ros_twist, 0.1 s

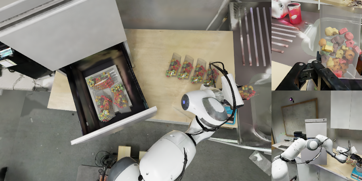R 620 -649 173, 20 -90 -39, -98 -21 -2, 60. Camera 438 -208 952, 24 12 -96, 3 -99 -11

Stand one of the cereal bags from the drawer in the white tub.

twist: {linear: {x: -0.001, y: 0.005, z: -0.044}, angular: {x: 0.00, y: 0.00, z: 0.00}}
gripper: {position: 0.060}
